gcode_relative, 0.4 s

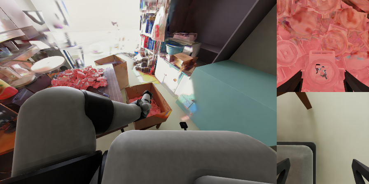R 242 -276 -284, 38 1 -93, 0 -100 -1, 89. L 559 -24 -288, 22 -17 -96, -64 -77 -1, 57. Base. Camera 65 62 414, 69 0 -72, 1 -100 1

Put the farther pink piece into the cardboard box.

T1 G91 G1 X-0.1 Y-0.4 Z0.2 A-0.1 B0.0 C0.0 S89.0
T2 G91 G1 X-0.7 Y0.2 Z-11.3 A0.0 B0.0 C0.0 S51.1
